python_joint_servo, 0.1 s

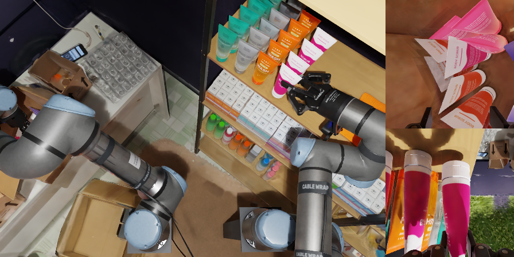R joints -101 -60 -126 -28 142 148, 377 -207 671, 66 67 -35, -73 68 -6, 25. L joints -30 -133 -78 -90 101 -71, 353 672 191, -42 -34 -84, 66 52 -54, 69. Camera -12 64 1463, 31 -1 -95, -1 -100 1
right.servo_j([-1.767, -1.044, -2.204, -0.487, 2.470, 2.584])
right.gripper.move(0.025)
left.servo_j([-0.517, -2.316, -1.366, -1.570, 1.762, -1.239])
left.gripper.move(0.069)

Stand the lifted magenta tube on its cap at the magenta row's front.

right.servo_j([-1.746, -1.058, -2.211, -0.471, 2.444, 2.582])
right.gripper.move(0.000)
left.servo_j([-0.520, -2.308, -1.458, -1.473, 1.773, -1.180])
